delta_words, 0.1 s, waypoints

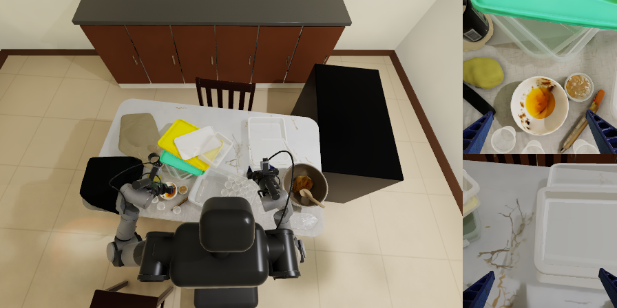R 176 1093 422, -16 52 84, 99 4 17, 103. L -344 1106 314, 11 88 46, 98 -1 -22, 95. Camera 1271, 2 91 41, 100 -2 0

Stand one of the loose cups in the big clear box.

R left 2 up 19 near 6 tipnear 11 ccw 1 tipright 3 L right 14 down 13 near 27 tipnear 9 ccw 1 tipleft 2 close 16
